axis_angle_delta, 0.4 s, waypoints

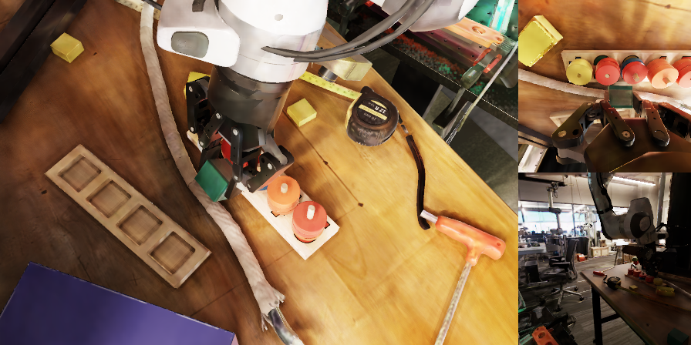R 621 10 42, 33 -2 -94, 12 99 2, 37. Camera 780 204 537, -34 -30 -89, -67 75 1

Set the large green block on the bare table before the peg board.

position: -2.4 2.2 6.1; rotation: 0.09 1.00 0.05 18.1; gripper: 0.0
